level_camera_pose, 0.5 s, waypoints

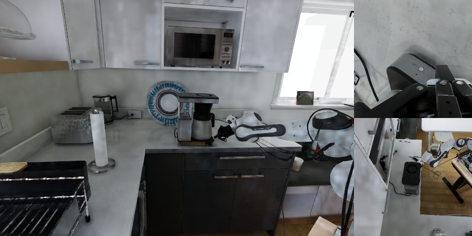R 302 501 1164, -57 64 52, 2 64 -76, 0. Camera 716, 1 30 95, 100 -3 0
R575625541443564552502564424000

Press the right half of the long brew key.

R593608525443564551504564424040
